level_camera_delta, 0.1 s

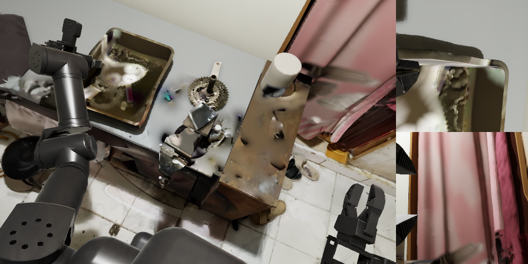R 519 605 122, 40 -22 89, 1 97 23, 56. L -340 789 642, 25 78 57, 94 -6 -33, 2. Camera 826, 8 91 41, 100 -9 0

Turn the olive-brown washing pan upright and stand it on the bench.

R500500500500500500502 L500515498498501496498
